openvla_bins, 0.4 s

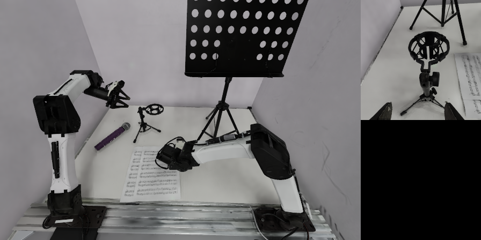R -5 205 716, -7 22 97, -100 0 -7, 39. L -288 -98 771, 85 29 45, 10 74 -67, 61. Camera 676, 2 -75 -66

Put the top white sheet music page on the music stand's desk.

122 130 133 128 123 124 103 128 128 127 128 129 128 168
